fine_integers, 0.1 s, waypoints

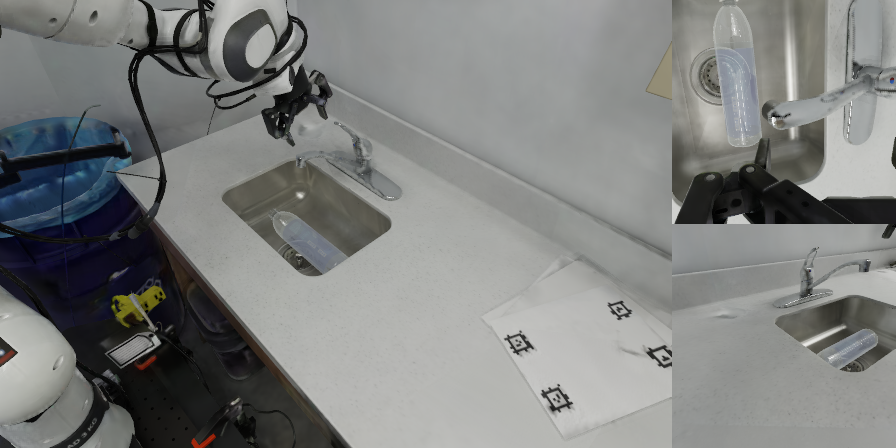R 614 114 205, 33 0 -94, 94 -9 33, 88. Camera 103 -477 676, 51 51 -69, 71 -71 0
61360,11434,20463,21408,19481,3610,8800

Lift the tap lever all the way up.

70031,13635,18736,22254,17786,3339,8800
